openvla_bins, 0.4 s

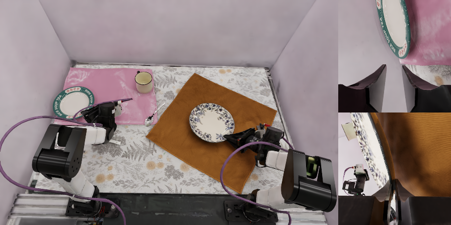R 261 109 918, -53 -35 77, 25 80 54, 4. L -379 9 930, -61 -37 70, 25 75 61, 27. Camera 878, 2 -52 -85

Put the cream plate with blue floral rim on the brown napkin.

133 127 134 128 129 128 0 128 128 128 128 128 128 72
